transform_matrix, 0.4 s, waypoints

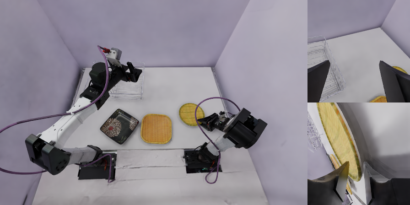R 224 -345 21, 67 49 -57, -44 -36 -82, 27. L 381 82 362, 83 -56 -5, -53 -81 26, 88. Camera -123 1 852, 52 -3 -85, -3 -100 2
right matrix: 0.602 -0.441 0.666 0.224 -0.798 -0.356 0.486 -0.345 0.023 -0.824 -0.566 0.021; gripper: 0.027
left matrix: 0.181 -0.535 0.825 0.381 0.186 -0.806 -0.563 0.082 0.966 0.255 -0.046 0.362; gripper: 0.088

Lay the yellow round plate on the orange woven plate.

right matrix: 0.602 -0.447 0.661 0.223 -0.798 -0.363 0.481 -0.345 0.025 -0.818 -0.575 0.019; gripper: 0.000
